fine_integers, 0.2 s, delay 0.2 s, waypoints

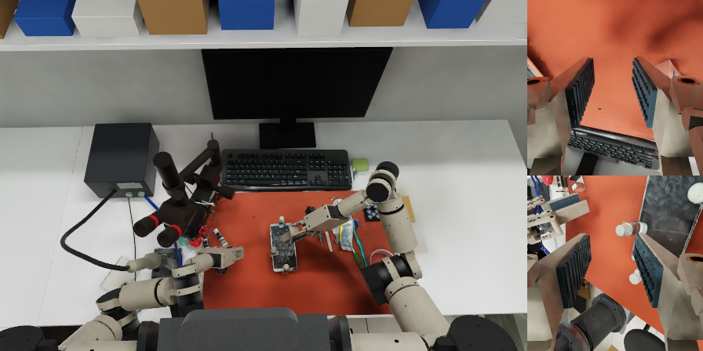R 338 -124 143, -10 61 -79, 16 -77 -62, 32. L 336 43 44, 39 -33 -86, 17 94 -28, 28. Camera 7 -23 1190, 45 -2 -89, -3 -100 1
33842,-12373,14286,-24628,-2426,593,3198,33604,4325,4355,1434,26733,-4385,2843

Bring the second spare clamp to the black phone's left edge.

33639,-12669,14928,-25375,1269,1626,3244,33388,5753,4137,-2662,27284,-3914,2942
